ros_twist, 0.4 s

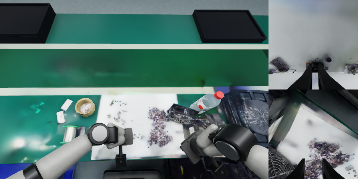R 378 -222 122, 0 0 -100, -55 83 0, 22. L 419 48 20, 0 0 -100, -5 100 0, 7. Camera 377 3 666, 43 -3 -90, -2 -100 2

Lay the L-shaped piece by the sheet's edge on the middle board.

right_twist: {linear: {x: 0.000, y: 0.000, z: 0.000}, angular: {x: 0.00, y: 0.00, z: 0.00}}
right_gripper: {position: 0.023}
left_twist: {linear: {x: -0.002, y: -0.003, z: -0.002}, angular: {x: 0.00, y: 0.00, z: 0.01}}
left_gripper: {position: 0.020}
